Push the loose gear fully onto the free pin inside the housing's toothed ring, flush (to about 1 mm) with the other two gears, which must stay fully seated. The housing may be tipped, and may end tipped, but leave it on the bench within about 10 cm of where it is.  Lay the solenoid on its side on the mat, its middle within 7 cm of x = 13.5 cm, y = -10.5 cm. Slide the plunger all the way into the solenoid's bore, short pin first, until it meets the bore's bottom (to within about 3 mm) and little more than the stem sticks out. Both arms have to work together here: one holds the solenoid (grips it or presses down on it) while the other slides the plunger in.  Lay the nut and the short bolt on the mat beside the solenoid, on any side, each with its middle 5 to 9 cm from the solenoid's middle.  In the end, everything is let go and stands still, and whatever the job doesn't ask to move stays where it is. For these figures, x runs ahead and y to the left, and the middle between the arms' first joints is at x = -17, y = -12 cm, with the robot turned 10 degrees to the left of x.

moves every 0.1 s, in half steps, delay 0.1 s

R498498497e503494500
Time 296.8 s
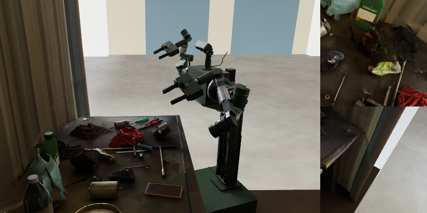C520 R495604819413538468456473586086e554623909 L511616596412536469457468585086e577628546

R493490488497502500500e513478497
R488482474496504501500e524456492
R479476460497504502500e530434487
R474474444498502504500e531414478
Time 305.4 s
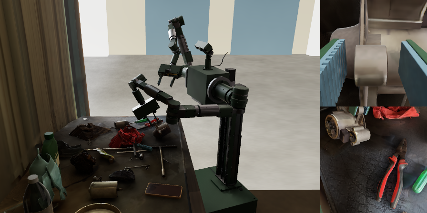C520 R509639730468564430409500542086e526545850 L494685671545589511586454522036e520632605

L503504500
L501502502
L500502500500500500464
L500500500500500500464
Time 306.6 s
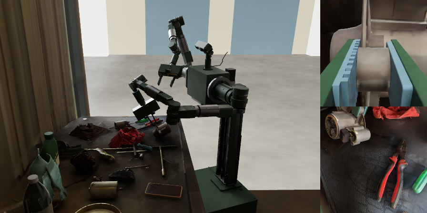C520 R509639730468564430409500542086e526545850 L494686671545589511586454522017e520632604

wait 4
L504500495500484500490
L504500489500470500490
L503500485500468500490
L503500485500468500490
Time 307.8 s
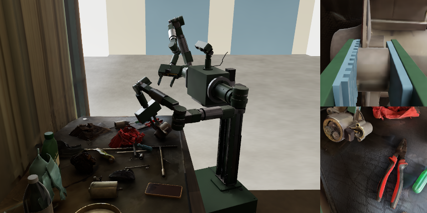C520 R509639730468564430409500542086e526545850 L496686667537589526572454552017e526634590

L503500485500468500490
L503500485500468500490
L503500485501468502490
L502500486501472502490
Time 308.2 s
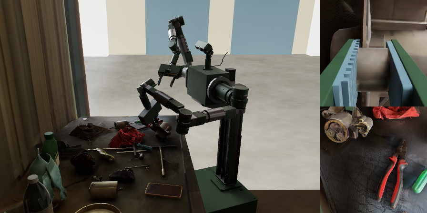C520 R509639730468564430409500542086e526545850 L497686663528589535554455571017e533635580

L503500490500482500490
L502500493500482500490
L501500492500478500490
L501500489500480500490
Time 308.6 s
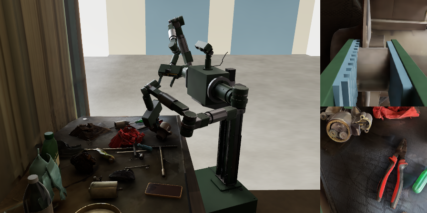C520 R509639730468564430409500542086e526545850 L498686661522589539542455579017e538635574

L501500494501490502490
L501500494501490502490
L501500494500484500490
L501500494500484500490
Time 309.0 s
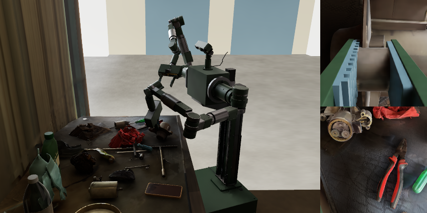C520 R509639730468564430409500542086e526545850 L498686660517589542533455583017e541636570

L502500493500486500490
L501500494500492500490
L499500496500492500490
L500500497500488500490
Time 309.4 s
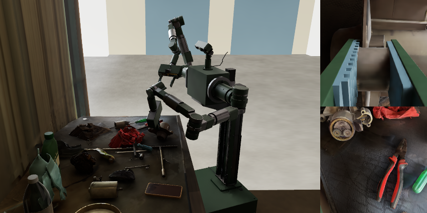C520 R509639730468564430409500542086e526545850 L498686659513589543525455586017e544636567

L501500494501488502490
L501500494501490502490
L501500494500488500490
L499500496500490500490
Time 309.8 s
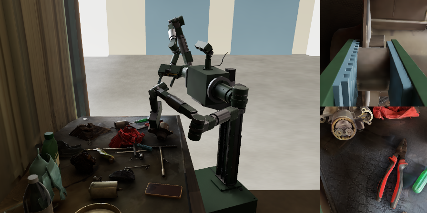C520 R509639730468564430409500542086e526545850 L499686658509589544518455587017e546636565

L500502497
L500504500
L500504500
L500506500
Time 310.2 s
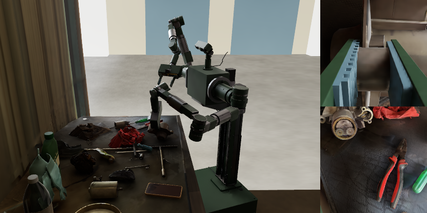C520 R509639730468564430409500542086e526545850 L499686657508589545515455588017e547636564

L498504501
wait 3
L500502500500500500517
L499500498500500500517
L500500500500500500509
hold
hold
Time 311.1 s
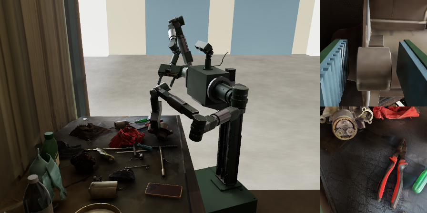C520 R509639730468564430409500542086e526545850 L499686657507589545515454588033e547636564

hold
L498490494500500500517
L499478488500500500517
L497476487
L497474487
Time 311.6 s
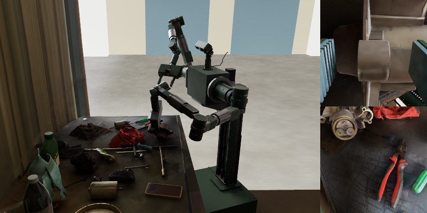C520 R509639730468564430409500542086e526545850 L499684656508589545515454588050e548635563

L499476488
L499476488
L497474487
L497478490
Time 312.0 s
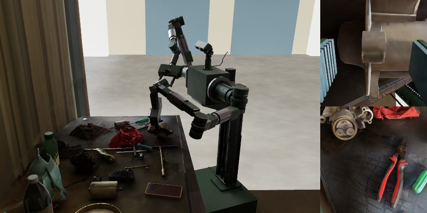C520 R509639730468564430409500542086e526545850 L499678654508589545515455588050e549632563

L499490496
hold
hold
hold
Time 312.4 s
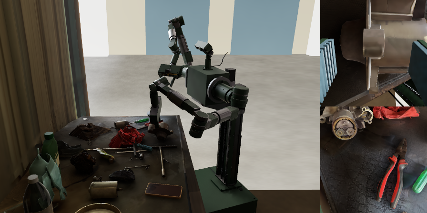C520 R509639730468564430409500542086e525545849 L498676653508589545515455588050e549631563

R493506498504502499500e494498489
R472524496513506497500e469494466
R449548496524510492500e436498441
R436578499536510487500e408504417
R435606507546508484500e386518396
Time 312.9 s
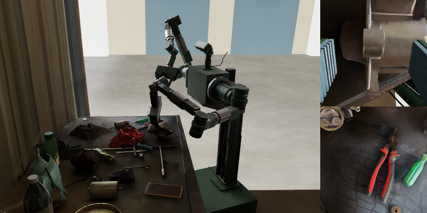C520 R501646729467574441411497545086e516546840 L498676653508589545515455588050e549631563

R448626518554504478500e375536384
R465638527558498473500e374556380
R486638531557494469500e384572383
R509630534553490467500e397582390
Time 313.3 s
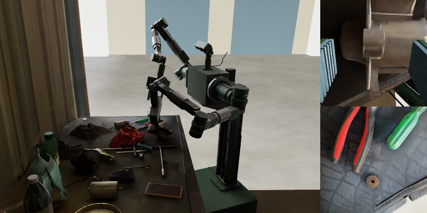C520 R491672733481595476410493543086e492554817 L498676653508589545515455588050e549631563

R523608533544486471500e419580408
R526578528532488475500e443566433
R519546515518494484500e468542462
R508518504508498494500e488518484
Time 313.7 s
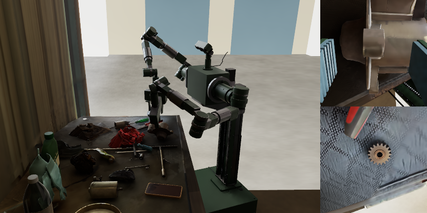C520 R495692739501600504406500534086e476568800 L498676653508589545515455588050e549631563

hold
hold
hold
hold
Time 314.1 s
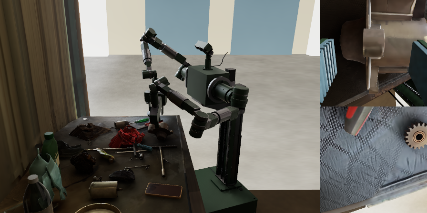C520 R495694740502600506406500534086e474570798 L498676653508589545515455588050e549631563

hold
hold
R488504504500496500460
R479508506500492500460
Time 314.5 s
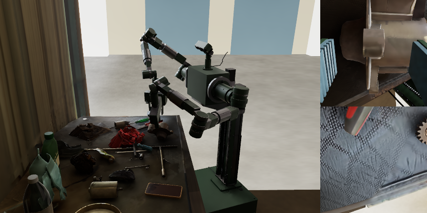C520 R495694740502600506406500533078e474570798 L498676653508589545515455588050e549631563

R482506503500494500469
R482508503500494500487
R481510505500492500494
R485508504
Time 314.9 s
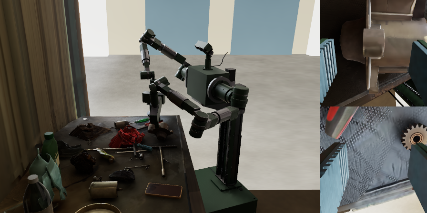C520 R491695740502600506404500527040e472572799 L498676653508589545515455588050e549631563

R485506504500496500500
R482506503500492500500
R485508504500494500500
R491506502
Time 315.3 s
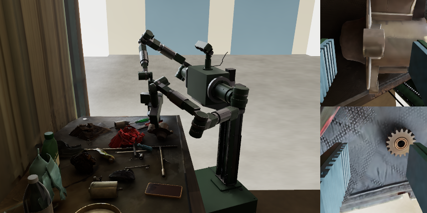C520 R487697741502600506403500523039e471574801 L498676653508589545515455588050e549631563

R491504502500496500500
R490506503500492500500
R490508503500494500500
R494504502
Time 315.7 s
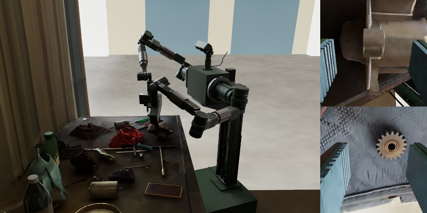C520 R485698741501600506402500519039e469575801 L498676653508589545515455588050e549631563

R496506501
R496508501
R497508502
R496508501
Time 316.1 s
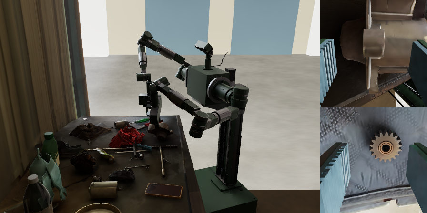C520 R484699742501600507402500518039e469576801 L498676653508589545515455588050e549631563

R496506501
R498506501
R497506500
R497506500
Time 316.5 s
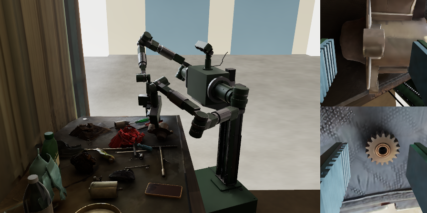C520 R484701742501600507402500518039e468577801 L498676653508589545515455588050e549631563

R497506500
R498504501
R500504500
R500506500
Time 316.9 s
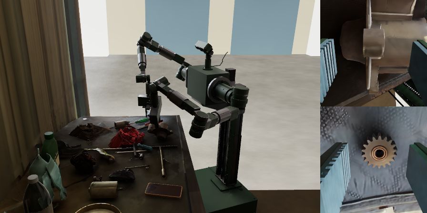C520 R483702742501600507402500518039e468578801 L498676653508589545515455588050e549631563

R500506500
R500506500
R500506500
R500506500
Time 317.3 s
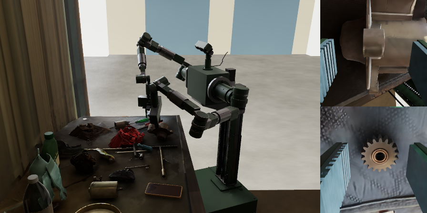C520 R483703742501600507402500518039e467578801 L498676653508589545515455588050e549631563

hold
hold
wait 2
R500504500
R500506500
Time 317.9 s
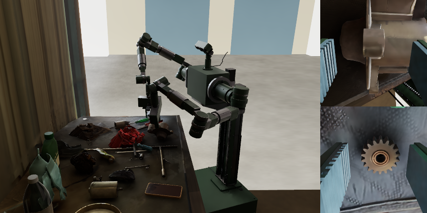C520 R483704742501600507402500518039e467579800 L498676653508589545515455588050e549631563

R500504500500498500461
R500502500500500500461
R500500500500500500477
R500500500500500500477
